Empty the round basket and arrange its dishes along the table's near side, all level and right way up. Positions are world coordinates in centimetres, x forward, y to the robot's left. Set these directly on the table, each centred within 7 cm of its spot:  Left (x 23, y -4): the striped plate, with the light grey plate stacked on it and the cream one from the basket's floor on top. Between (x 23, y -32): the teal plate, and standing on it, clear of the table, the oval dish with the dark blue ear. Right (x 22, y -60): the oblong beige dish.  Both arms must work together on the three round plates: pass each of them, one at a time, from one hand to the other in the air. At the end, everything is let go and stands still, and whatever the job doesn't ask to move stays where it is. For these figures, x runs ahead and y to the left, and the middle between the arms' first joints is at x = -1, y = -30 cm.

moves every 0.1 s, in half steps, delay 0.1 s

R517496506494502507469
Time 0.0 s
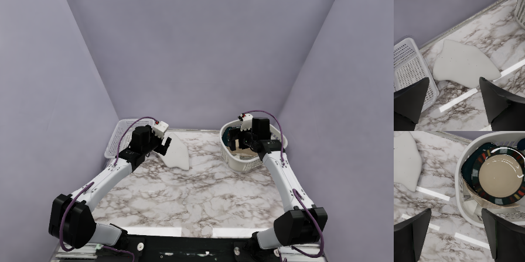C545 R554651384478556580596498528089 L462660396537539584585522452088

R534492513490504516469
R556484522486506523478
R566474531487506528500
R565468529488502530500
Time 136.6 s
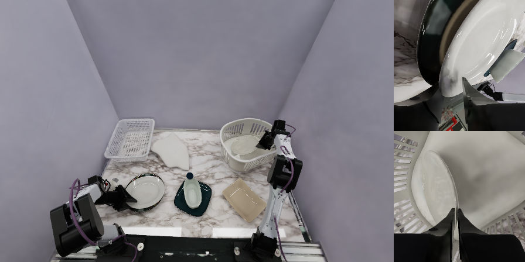C545 R605697418497583556580536452005 L424717337552579532558440555029

R471400493528486503500 L452494502499492520500
R464392497534484504500 L452494500501494521500
R468400513536484505496 L456496503501496521500
R469386517544482505496 L454490501501498521500
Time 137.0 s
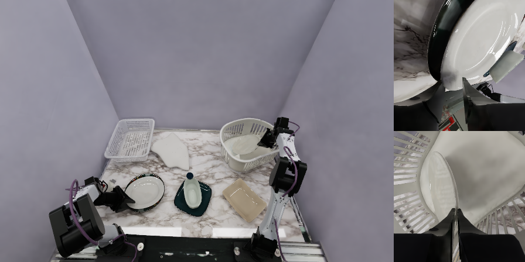C545 R603688413497581559581536455004 L422716336550580532557441558029

R466378520548480504496 L452484496501498519500
R463372517550478505496 L448478493501498519500
R470384519544480505496 L454482493501498519500
R463370517551478509496 L465458493505500514500
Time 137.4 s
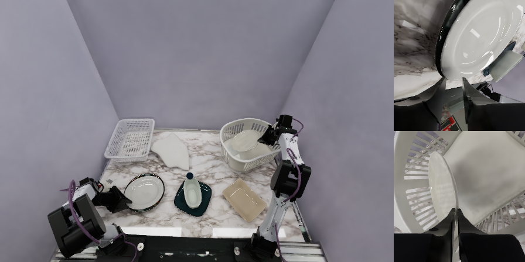C545 R600677412494574567583542462004 L419714335549581533557442558029

R455362513556474514496 L469434492509500506500
R447376507552472521496 L486416507514498501500
R439384505546470528496 L508414518515498498500
R437398505541470533496 L531420522514500493500
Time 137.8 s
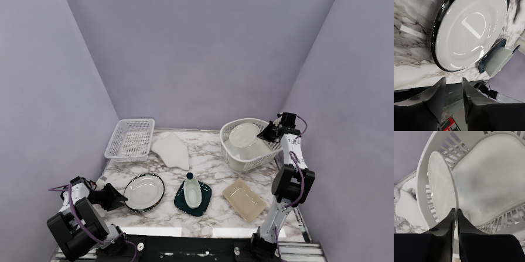C545 R594666411485564576583549475004 L416704336550578539555437555029

R453422507532476529496 L525444517507500496500
R448440501522476528496 L528450528504496499500
R441446495513476528496 L534456537501494502500
R430448491509472531496 L545450549500492506500
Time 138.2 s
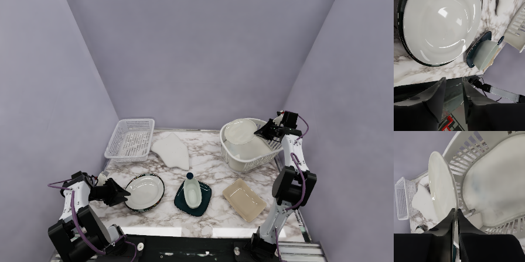C545 R589660410473556578579559484004 L423695338556572541553431550029

R440450491508476527496 L528458544504490509500
R427454488501474527496 L524462553503484511500
R416456489497472526496 L527468558503482513500
R404460486495470528496 L539464568504484516500
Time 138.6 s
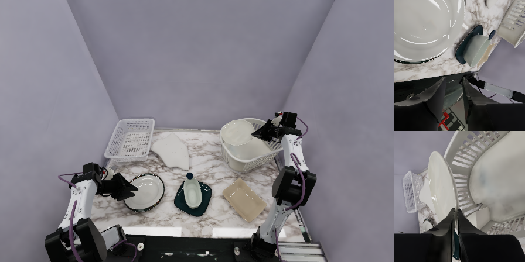C545 R584660407465558574575564485004 L433689341560571538551430549029

R418468492496472526496 L522472561506484518500
R414492489491472529496 L516472568510478519500
R410506488486472530496 L520474575510476517500
R402516488484472531496 L538470580512480517500
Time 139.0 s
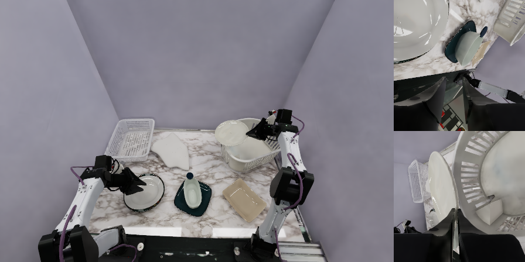C545 R574657404457559568573567488004 L443685345561571535551431550029

R413514492486474530496 L525472574515480516500
R410518490487474534496 L523474582517476515500
R408526487489474536496 L526474585517474513500
R401534485488474540496 L543468589518476511500
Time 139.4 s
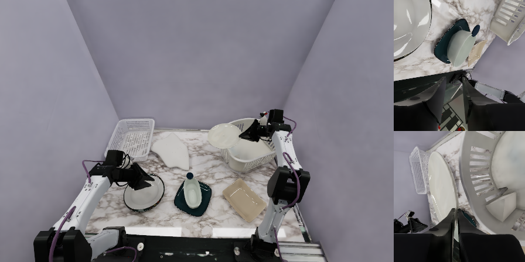C545 R564659402448561560570570488004 L452682349561571534552431550029

R414526489493476537496 L533468583520478511500
R423504493501478537496 L531466588523474508500
R436488498507480537496 L535464591525474506500
R443486498509482537496 L550460595528476505500
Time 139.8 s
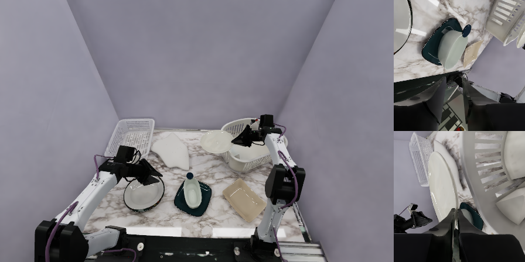C545 R555667399440562551565575485004 L462679354562571534552431550029

R447480497510482534496 L540462586528478505500
R453470496511484530496 L539456590531474502500
R462458496512484526496 L544452594532474498500
R468456496513486524496 L557446599534474496500
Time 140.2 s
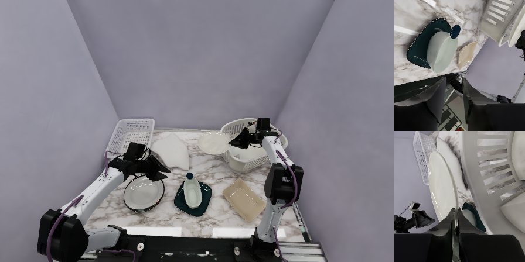C545 R552671400436559550560578485004 L471677358563569536551429549029

R470458495511486521496 L547450590532476498500
R471460493511486521496 L547448590533474494500
R473462491510486519496 L551442593535474492500
R474468489508486517496 L564438599538474489500
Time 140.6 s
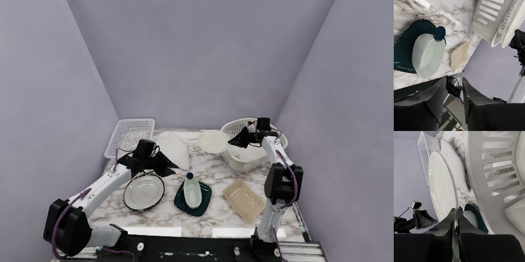C545 R551669401434555551558581487004 L481675363564566539548426546029

R480474489505488514496 L552440589535476490500
R484482490503490511496 L552438589536474488500
R492490492500494506496 L548434588536472487500
R497498495 L550432589537472485500
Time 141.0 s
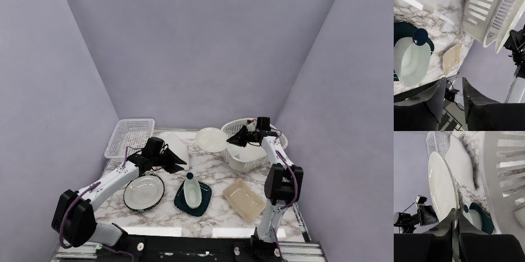C545 R548666400429550550553584493004 L491672367567562542545422543029

R501502496 L549434583537474485500
R502504499 L534436577534474486500
R502506499 L526436577532474487500
R502506499 L521436573532476487500
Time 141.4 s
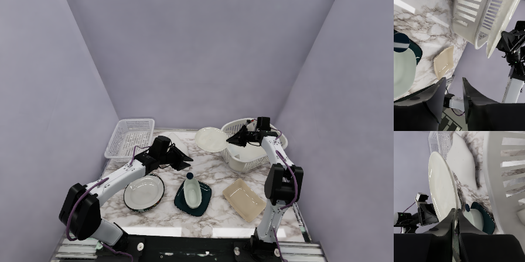C545 R548665399427548549552585494004 L499670371569557545542418539029

R502506499 L519438571530476489500
R502504499 L516440566530476489500
R502504499 L515442564527476490500
R502506499 L513442561528476488500
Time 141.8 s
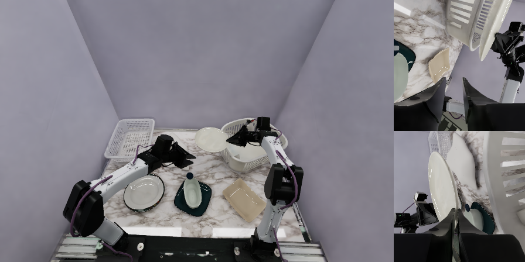C545 R548665399427548549552585494004 L502669373570554547540416537029

R502504500 L513442563528476488500
R502504500 L509444562527476490500
L506444559525476490500
L500444556525476492500
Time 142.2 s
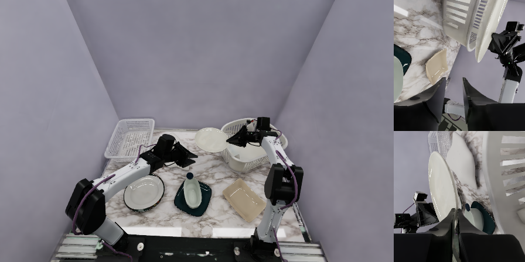C545 R548665399427549548552585493004 L504668374570552548538415536029

L498446555525476492500
L497446553525478492500
L497446553525478492500
L497450551522480493500
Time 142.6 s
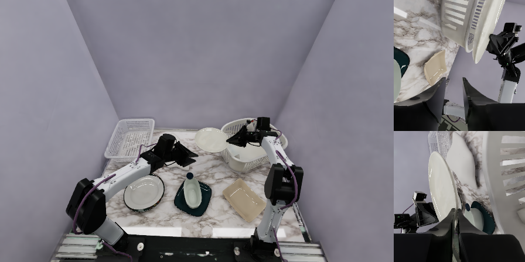C545 R548665399427549548552585493004 L504667376570551550537414535029

L496464542518482494500
L494480532513486497500
L493494519508488500500
L493504511503492503500
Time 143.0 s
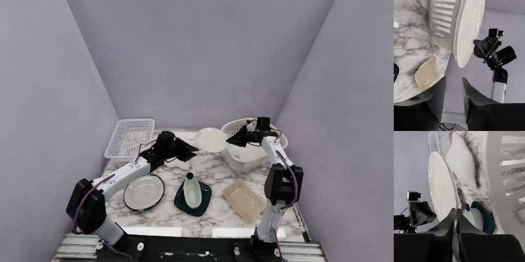C545 R548665399428549549552585493004 L504660381568544559532410530029

L495508503
L497510497
L500510494
L500510494
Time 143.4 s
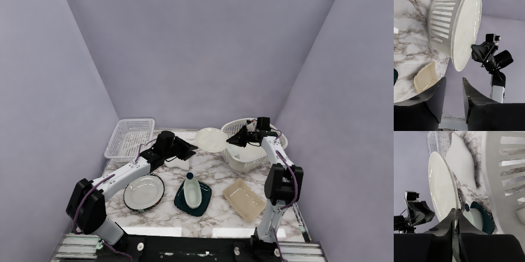C545 R548665399428549549553585493004 L504660383566543562531410529029

L500510494
L500510494
L500510494
L500510494
L499508496
L499506496
L499504496
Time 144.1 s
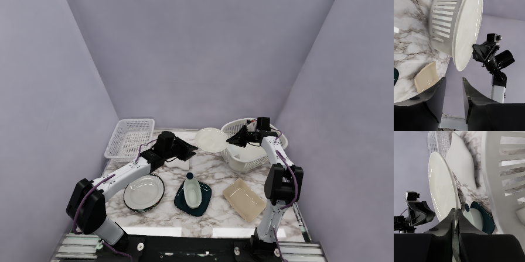C545 R548665399428549549553585493004 L504660382566543561532410530029

hold
hold
hold
hold
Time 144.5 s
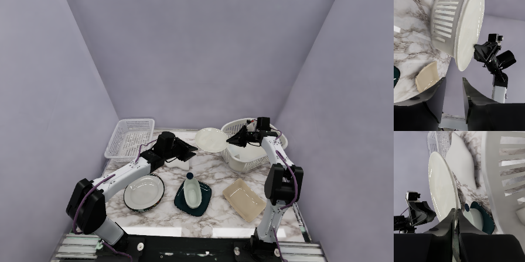C545 R548665399428549549553585493004 L503661382566544561532410531029

hold
L500498500500502500535
L500498500500502500535
L500496500500502500525
L502496499
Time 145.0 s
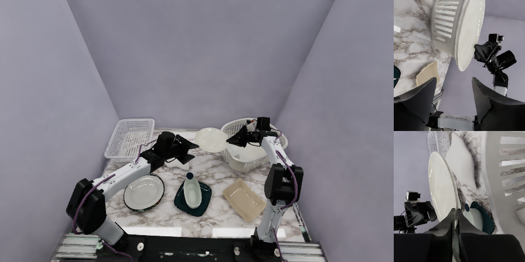C545 R548665399428549549553585493004 L503661382566545561532411531063

L502496499
L502494500
L502494500
L515496508
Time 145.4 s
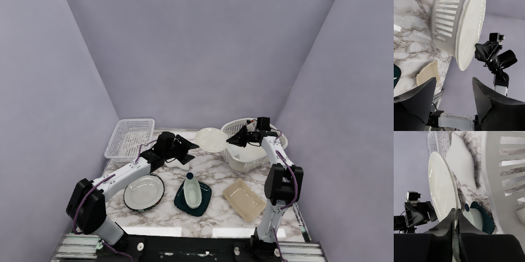C545 R548665399428549549553585493004 L504662381566545560533411531064

L527498515
L537502524
L542506529
L535508532
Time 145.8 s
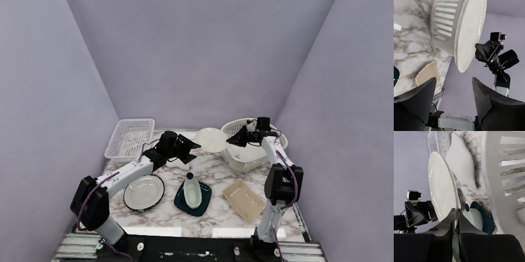C545 R548665399428549549553585493004 L507663383567546559534411531064

L530506535505494497500
L519496530505494495500
L519492532508492494500
L519488532508492494500
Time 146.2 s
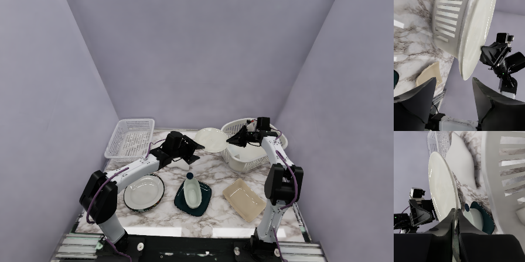C545 R548665399428549549553585493004 L511668384567548557536412532064

L520488534508492494500
L515488529508492494500
L512488528506492493500
L512488528506492493500
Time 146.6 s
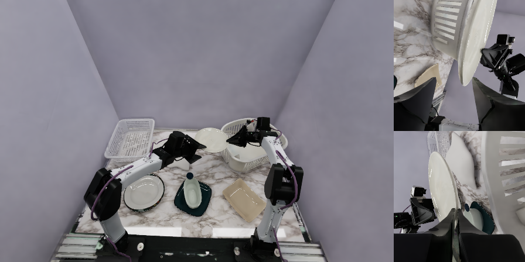C545 R548665399428549549553585493004 L513669386567547557536412531064

L513490528506492493500
L515494531506492493500
L513492528505492495500
L510484525506492493500
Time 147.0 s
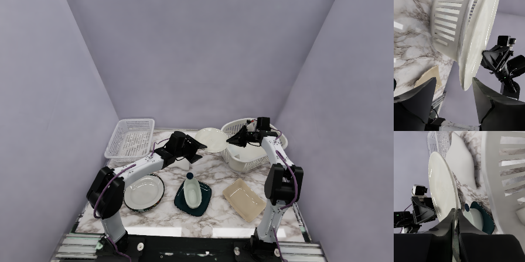C545 R548665399428549549553585493004 L514670388567547557535412531064

L509480521506492493500
L506478518506492493500
L504480517506492493500
L504480517506492493500
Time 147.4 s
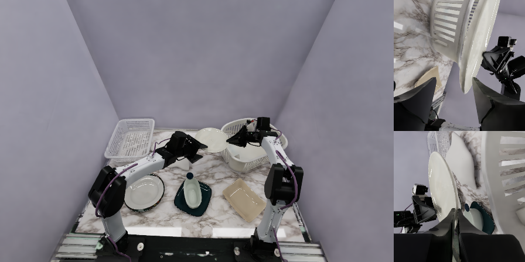C545 R548665399428549549553585493004 L515671388567547557535412531064

L503480519506492493500
L504482517505494495500
L503488513503496497500
L500496506
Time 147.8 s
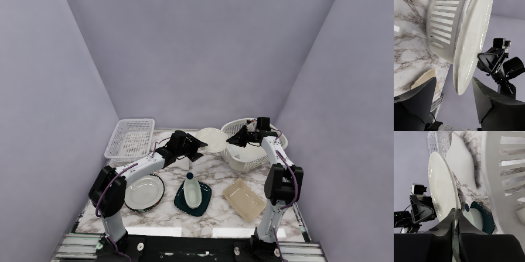C545 R548665399428549549553585493004 L516668390567544560533410530064

hold
L498506500
L498506500
L499506498
L500504498
L500504498
L499504498
L499504498
hold
L501502496
L501502496500500502460
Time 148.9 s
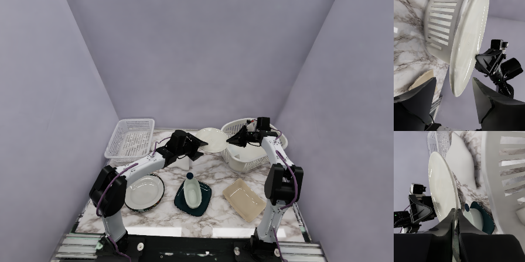C545 R548665399428549549553585493004 L516668391567544561532410530064

L499502498500500502460
L498502500500500502460
L499502498500500502475
L499502498500500502480
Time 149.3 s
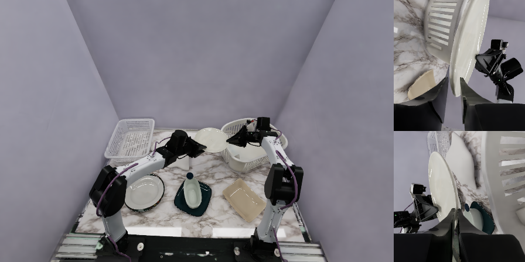C545 R548665399428549549553585493004 L516668391567544561532410530014

L498502500500500500494
L500500500500500500494
L500498500502500500494
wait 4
R500500500500500502540
R500500500500500502540
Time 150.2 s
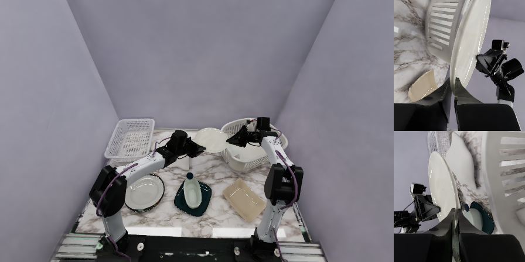C545 R548665399428549549553585493007 L516668391566545560532411531007

R502502500500500500534 L500496500
R505510503 L505478505506500491495
R505510503 L505476505506500491495
R505510503 L505476505506500491495
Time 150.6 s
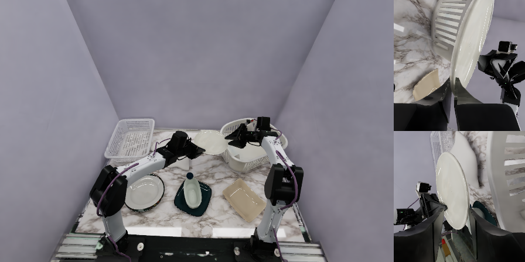C545 R547664399426547548551586494044 L515671390565548559535412533007

R505510503 L505476505506500493495
R516504496 L505476505506500493495
R526498488 L505476503506500493495
R541488475 L505476503506500493495
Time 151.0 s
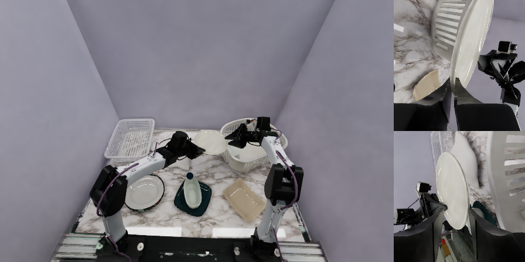C545 R547664399426547548551586494044 L515671390565548559535412533007

R555476462 L505478503506500493495
R564462452 L480486489506500491495
R566452444 L457494473506502491495
R544460456502494499500 L454496470506502493495
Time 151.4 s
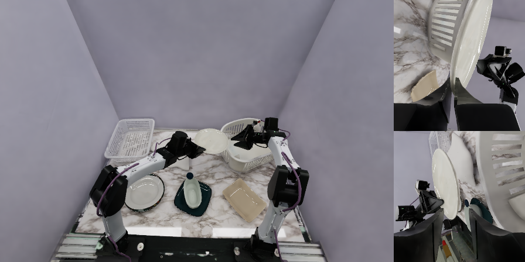C545 R556662395428549550552585491044 L515672390566545560533411531007

R529470460500492500500 L441480462509502490495
R517480465498492501500 L436456467517502484495
R515482467498492501500 L426454457519504482495
R513486474498494501500 L444452467518504484495
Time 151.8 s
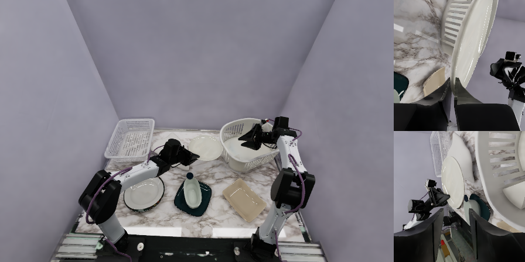C545 R563657390429549550553585493044 L505677384565546561532411532006

R509492482 L448460468516506485495
R501494488 L445470463516508487495
R498496491 L430484451513508491495
R498494493 L444484461510508494495
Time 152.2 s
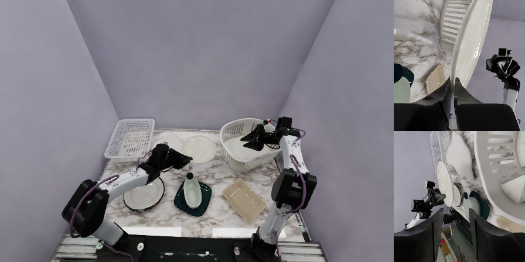C545 R565656388429549550553585492044 L496675378567539563527408528006

R497494495 L445480463510508494495
R497496497 L446482462510510494495
L430494449507510496495
L444498459505508497495
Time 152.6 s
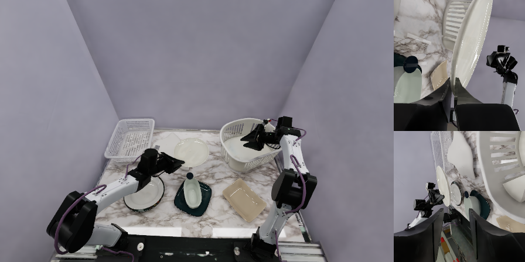C545 R564655388428549549553585494044 L486675373568536564525407525006

R502504500 L446498460502510499495
R501504502 L445504455500512502495
R501504502 L429514445495512503495
R501504502 L444516453495510503495
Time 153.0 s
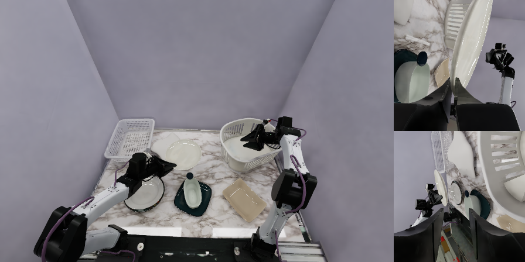C545 R564654387427548549552585494044 L476674369568533565524406522006

R501506502 L447522449490512506495
R501506502 L446532443486514507495
R501506502 L432540435481516510495
R501504502 L446536443482512508495
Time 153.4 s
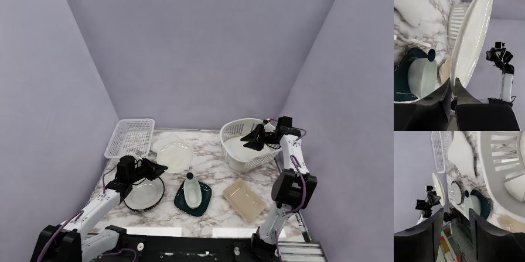C545 R564654387427548549552585494044 L465674365567533566526406521006

R501504502 L451538440480516507495
R500504502 L453544434475518508495
R500504502 L438550427473520508495
R501504502 L452542436474516506495
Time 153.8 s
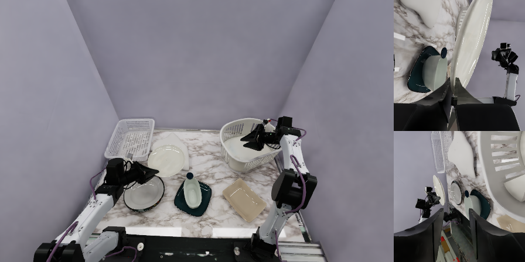C545 R564654387427548549552585494044 L454677361564538566531408524006

R501504502 L457538433474518504495
L462532431474522504495
L448526427474524504495
L463516441478520498495
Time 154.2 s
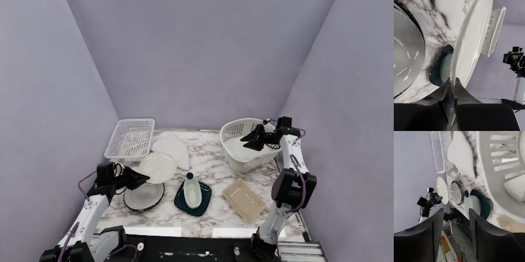C545 R564655388427549548552585493044 L442684357559549564538413531006

L471524437476522496495
L477532428475524492495
L467534426472524489495
L479520437477520484495
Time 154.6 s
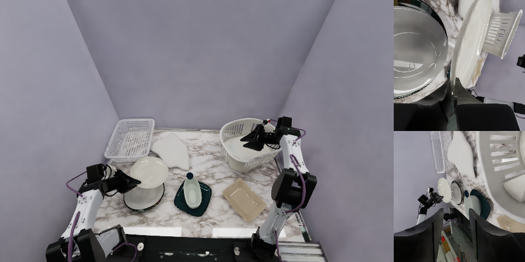C545 R564655388427549548552585493044 L431690353554559561548420535006

L492522440483522479495
L506520442488522474495
L504522445487518470495
L508516451488514466495
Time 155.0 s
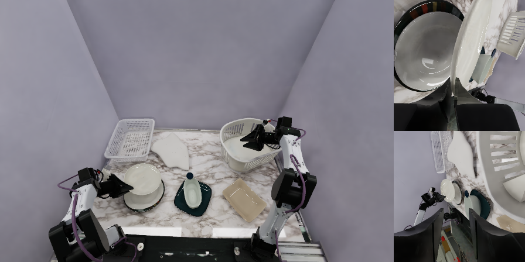C545 R564655388427549548552585493044 L421698349551566555555425537006

L521502456490514465495
L531494458493512461495
L538488462494510457495
L542486465495508455495
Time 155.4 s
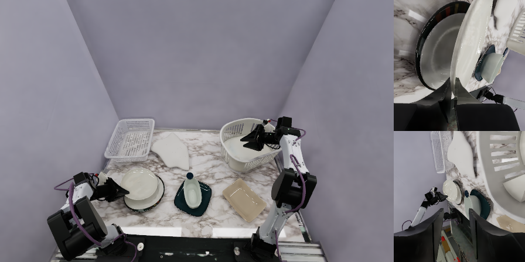C545 R564655388427549548552585493044 L416705347551568553559428536006

L546484466493506453495
L550480467494506451495
L550480467494504449495
L549480469494502449495
